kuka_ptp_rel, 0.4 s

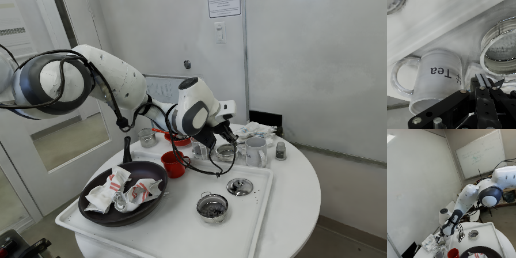R joints 2 74 -15 -61 10 162 16, 853 -128 88, 45 -18 -88, 39 92 1, 0. Camera 139 -517 585, 69 57 -45, 57 -81 -14

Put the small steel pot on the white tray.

PTP_REL {A1 3.60, A2 2.86, A3 -4.12, A4 1.49, A5 -0.34, A6 -0.25, A7 6.40}
GRIP(40.0)
